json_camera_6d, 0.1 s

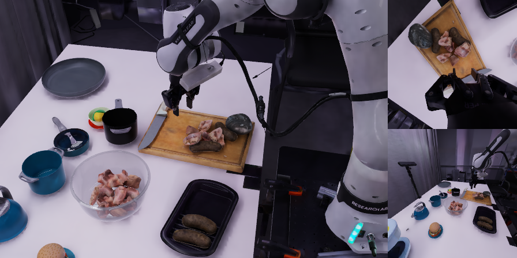R -35 -64 1342, 2 76 65, -74 45 -49, 52. Camera 970, 0 -75 -66
{"arm": {"position": [-0.035, -0.064, 1.342], "rotation": [0.668, 0.473, -0.574, -0.744, 0.450, -0.494], "gripper": 0.052}}

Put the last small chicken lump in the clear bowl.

{"arm": {"position": [-0.014, -0.040, 1.365], "rotation": [0.673, 0.488, -0.556, -0.739, 0.445, -0.505], "gripper": 0.052}}
